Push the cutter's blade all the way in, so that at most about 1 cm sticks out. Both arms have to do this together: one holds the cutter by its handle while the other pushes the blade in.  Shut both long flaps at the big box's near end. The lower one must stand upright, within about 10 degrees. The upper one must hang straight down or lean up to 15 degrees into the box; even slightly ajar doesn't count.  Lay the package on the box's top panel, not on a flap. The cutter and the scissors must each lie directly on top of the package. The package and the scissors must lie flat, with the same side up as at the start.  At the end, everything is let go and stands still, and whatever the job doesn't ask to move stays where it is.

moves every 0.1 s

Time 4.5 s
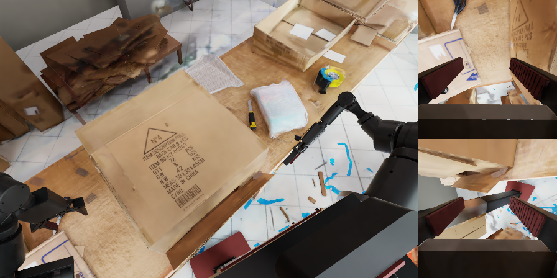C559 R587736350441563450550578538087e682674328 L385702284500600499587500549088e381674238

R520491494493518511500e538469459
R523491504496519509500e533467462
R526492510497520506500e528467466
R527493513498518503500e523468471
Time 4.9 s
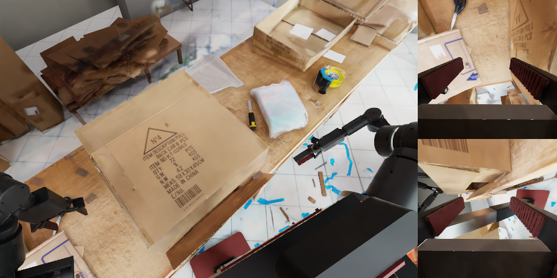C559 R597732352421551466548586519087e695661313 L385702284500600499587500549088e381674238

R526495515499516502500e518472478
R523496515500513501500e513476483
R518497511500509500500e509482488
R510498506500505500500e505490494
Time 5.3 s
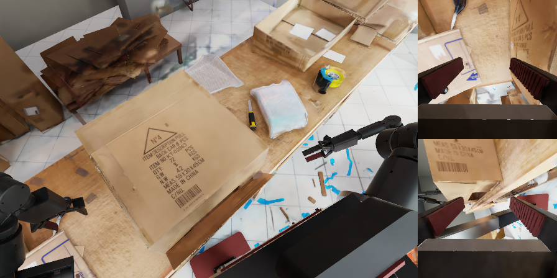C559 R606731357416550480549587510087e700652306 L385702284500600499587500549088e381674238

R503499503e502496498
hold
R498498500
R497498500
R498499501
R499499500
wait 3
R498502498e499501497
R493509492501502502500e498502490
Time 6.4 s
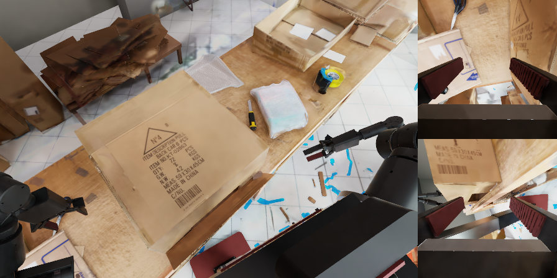C559 R606732358415550482549587510087e700652304 L385702284500600499587500549088e381674238

R486517484501505504500e495504481
R479524473499507505500e492505473
R471527465499508505500e489506468
R463528458499510505500e486506463
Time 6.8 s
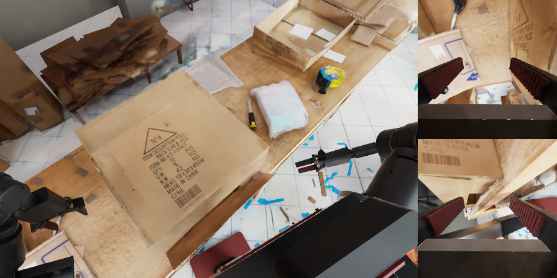C559 R596742346411545491544590507087e697654293 L385702284500600499587500549088e381674238

R456526453499510506500e483506461
R450522449498510506500e481506461
R445515448498510505500e479504462
R443507449498510504500e479502463
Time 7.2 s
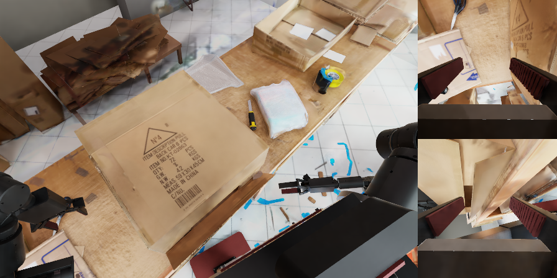C559 R575751325408538504538592502087e689656278 L385702284500600499587500549088e381674238

R443501453497509503500e479501467
R447495458497507503500e480502473
R455492466498505503500e483501478
R465492475497504502500e486501484
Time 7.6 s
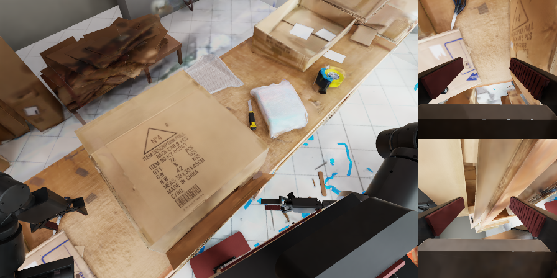C559 R555750309407535512535594496087e682657267 L385702284500600499587500549088e381674238

R479494485e492500491
R492497494e497500497
R498499499
hold
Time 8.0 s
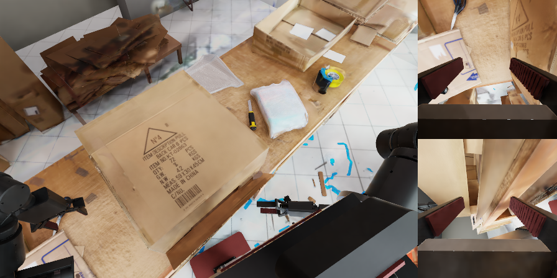C559 R551748307407535512534594494087e680657266 L385702284500600499587500549088e381674238

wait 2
R495499503500500500468
R490497507500500500468
R488496508501500500476
R488496507
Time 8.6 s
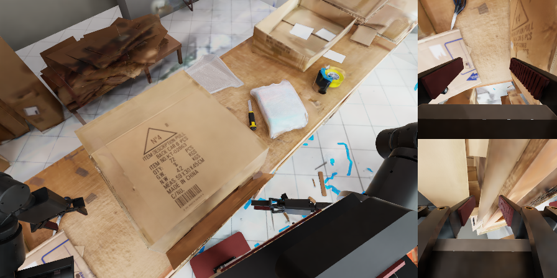C559 R548748309407535513534594494050e679659267 L385702284500600499587500549088e381674238

R491498505500500501505
R491497506e502507510
R489497507e503507512
R488497507
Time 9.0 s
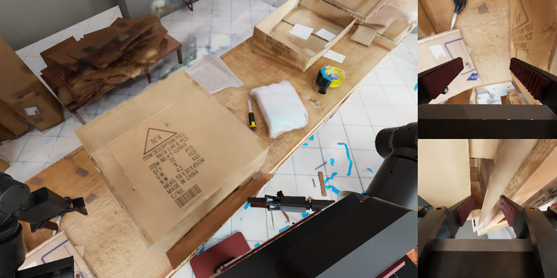C559 R543747312407534513534594494053e679661270 L385702284500600499587500549088e381674238

R487496508
R491497505
R491497505
R489497507
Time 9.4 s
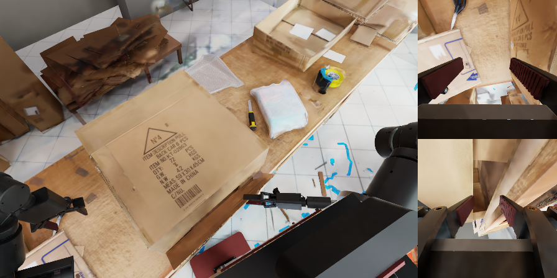C559 R539746315407534514534594494053e679664273 L385702284500600499587500549088e381674238

R488496508
R488496507
R491497505
R492497505
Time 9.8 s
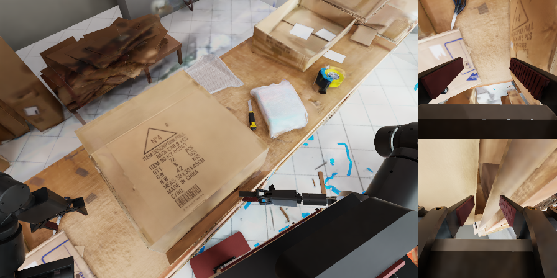C559 R535744318407534514534594494053e679667276 L385702284500600499587500549088e381674238

R492497506
R492497506
R493497505
R494497505
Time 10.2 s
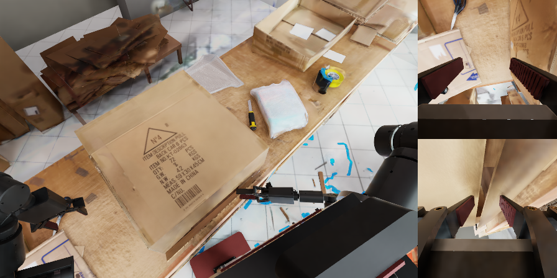C559 R532744320407534514534594494053e678669279 L385702284500600499587500549088e381674238

R496498503
R497499503
R496498503
R496498504
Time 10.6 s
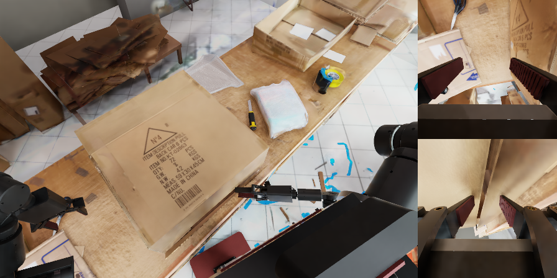C559 R531743322407534513534594494053e678670281 L385702284500600499587500549088e381674238

R496498504
R496498503
R497498503
R498498502
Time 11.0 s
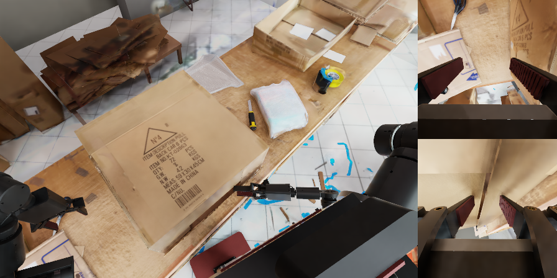C559 R529742323407534513534594494053e678671283 L385702284500600499587500549088e381674238

R498499502
R497499502
R497499502
R498498502
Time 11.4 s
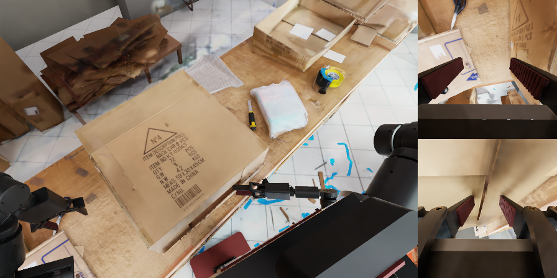C559 R528742324407534513534594494053e678672285 L385702284500600499587500549088e381674238

R498498501
R498499501
R499499502
R499499502
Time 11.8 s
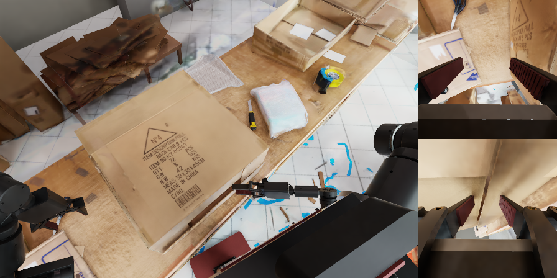C559 R528742324407534513534594494053e678672286 L385702284500600499587500549088e381674238

R498499502
R498499502
R498499501
R498499502
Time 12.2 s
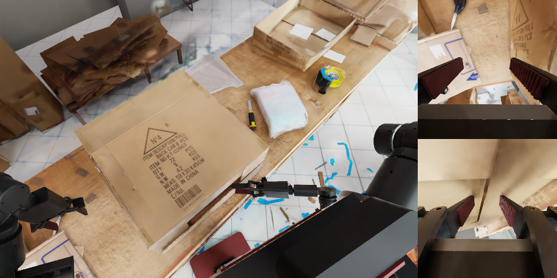C559 R527742325407534513534594494053e678673287 L385702284500600499587500549088e381674238

R498499502
hold
hold
hold
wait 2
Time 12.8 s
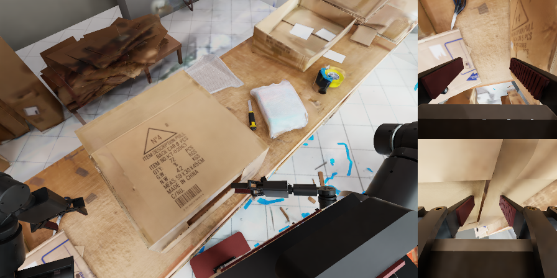C559 R527741326407534513534594494053e678673287 L385702284500600499587500549088e381674238

R505499498500500499533
R509498497500500500533
R511499497500500500523
R510499498500500500506
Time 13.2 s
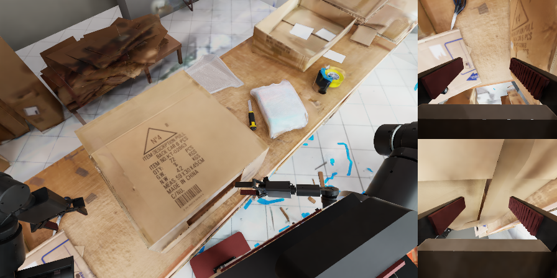C559 R530740325407534513534594495085e680671286 L385702284500600499587500549088e381674238

R509499498
R508499498
R506500498
R505500498
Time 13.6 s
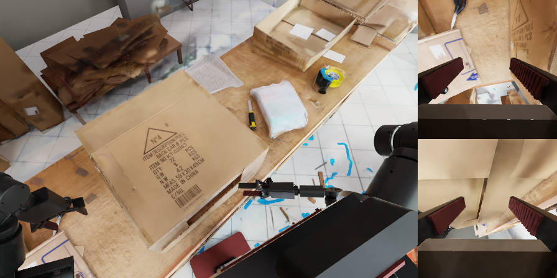C559 R533740324407534513534594495085e681669284 L385702284500600499587500549088e381674238

R506499499
R506499499
R505499499
R504499499
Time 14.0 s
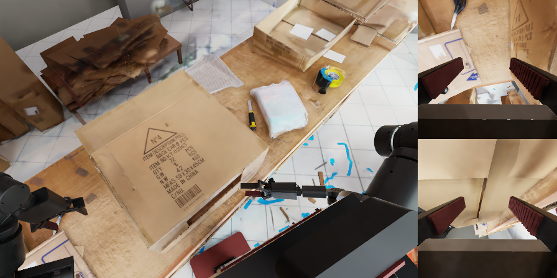C559 R535740323407534513534594495085e682667283 L385702284500600499587500549088e381674238

R504500499
R504500499
R503500499
R503500499
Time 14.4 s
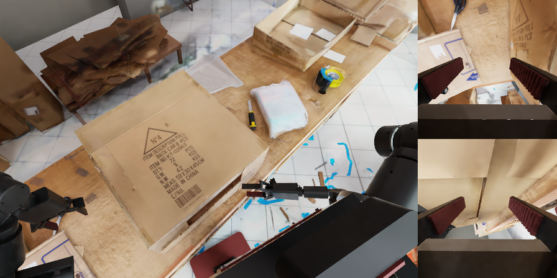C559 R536740323407534513534594495085e683666282 L385702284500600499587500549088e381674238

R503500499
R503500499
R502499500
R502499500
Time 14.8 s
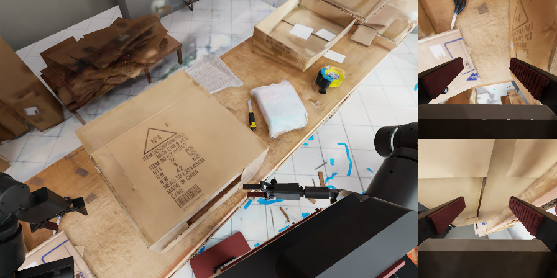C559 R537739322407534513534594495085e683665281 L385702284500600499587500549088e381674238

R503500500
R503500499
R502500499e499498493
R502500499
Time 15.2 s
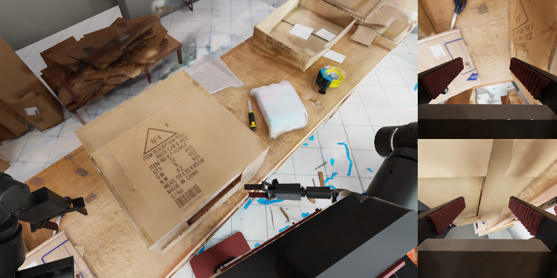C559 R538739322407534513534594495085e684664280 L385702284500600499587500549088e381674238

R503500500
R503500500
hold
hold
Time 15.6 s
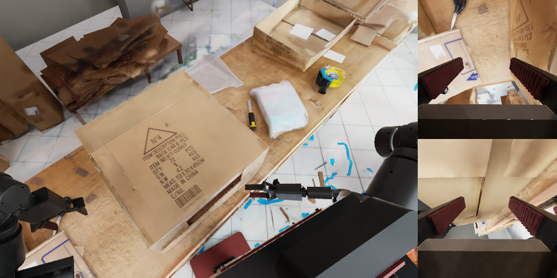C559 R539739322407535513534594495085e684664280 L385702284500600499587500549088e381674238

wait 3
R503501502e502499502
R513505506500499500500e504498504
R525509513500497499500e507496506
R537512519501496499500e510494508
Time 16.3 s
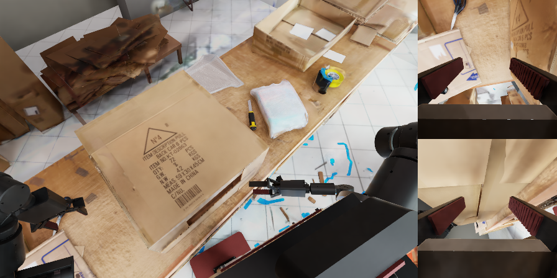C559 R545740326406534511533594496085e686662281 L385702284500600499587500549088e381674238

R548512523502494499500e512493510
R556509527501493498500e513492512
R561504528502493498500e514490513
R562498527501493498500e514489514
